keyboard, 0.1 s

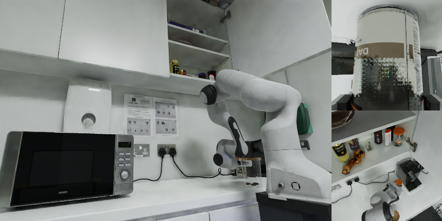R 518 55 1325, 72 14 68, -68 1 73, 76. Camera 145, 1 -26 97, 100 4 0

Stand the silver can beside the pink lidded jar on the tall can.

> a1 r1 s1 z2
